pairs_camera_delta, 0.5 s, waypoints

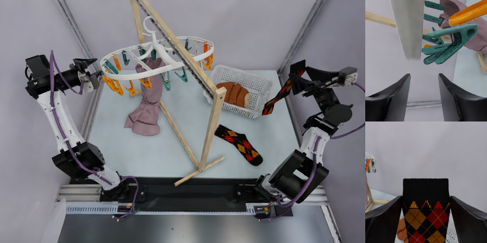R 429 -178 725, -40 -91 12, 90 -37 22, 72. L -325 -209 763, 73 -47 49, 17 82 54, 43. Camera 967, -2 -51 -86

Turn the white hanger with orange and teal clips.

R: position x=+0 y=+0 z=-1 rotation rx=-0.1 ry=+0.2 rz=+0.2 grip=-40 | L: position x=-6 y=+0 z=-7 rotation rx=+0.1 ry=-0.9 rz=-0.3 grip=+1
